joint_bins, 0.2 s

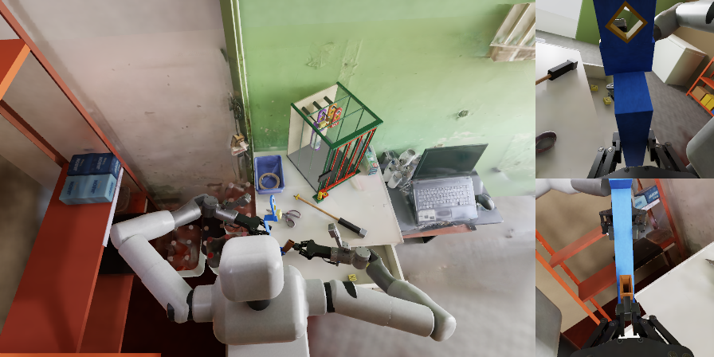R joints -66 71 22 -120 70 -11 53, 230 -144 109, 25 97 -5, 87 -25 -42, 8. L joints -99 44 125 -101 -98 -2 -58, 286 -32 157, -38 -91 -16, -86 29 42, 30. Camera -133 -25 1241, 52 -1 -85, -5 -100 -1

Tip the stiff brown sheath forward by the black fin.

130 128 124 130 128 124 129 90 128 128 128 128 128 128 128 0
